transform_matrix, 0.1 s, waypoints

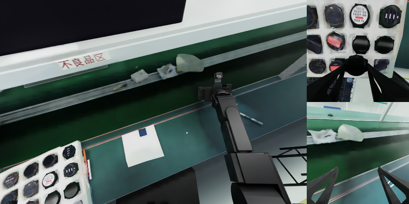R 606 -269 129, 84 -8 -54, 1 -99 16, 99. L 77 403 98, 22 12 -97, 46 -89 -1, 55. Base. Camera 219 25 647, 50 1 -86, 0 -100 -1
right matrix: 0.544 0.006 0.839 0.606 0.139 -0.987 -0.083 -0.269 0.828 0.161 -0.538 0.129; gripper: 0.099
left matrix: 0.862 0.458 0.217 0.077 0.441 -0.889 0.123 0.403 0.249 -0.010 -0.968 0.098; gripper: 0.055
base: 0.000 0.000 0.000

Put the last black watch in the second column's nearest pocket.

right matrix: 0.541 0.008 0.841 0.606 0.142 -0.987 -0.081 -0.269 0.829 0.163 -0.535 0.129
left matrix: 0.883 0.410 0.229 0.071 0.399 -0.912 0.096 0.393 0.248 0.007 -0.969 0.095; gripper: 0.042
base: 0.000 0.000 0.001
